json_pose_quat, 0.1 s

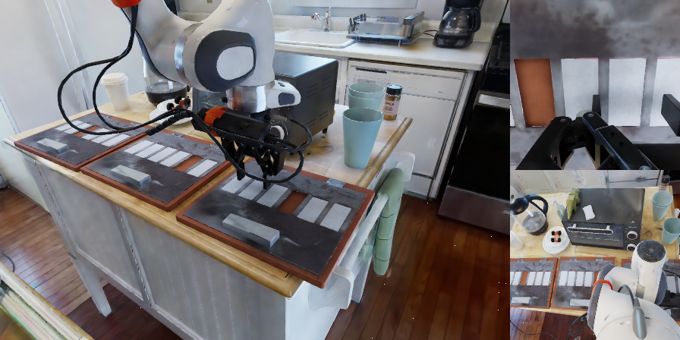R 473 -249 35, 1 1 -100, 1 100 1, 62. Camera 1 -567 410, 71 47 -52, 54 -84 -3
{"arm": {"position": [0.473, -0.249, 0.035], "rotation": [0.007, 0.007, 1.000, 0.007], "gripper": 0.062}}

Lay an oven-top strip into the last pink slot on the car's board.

{"arm": {"position": [0.463, -0.240, 0.107], "rotation": [-0.001, 0.007, 1.000, 0.001], "gripper": 0.061}}
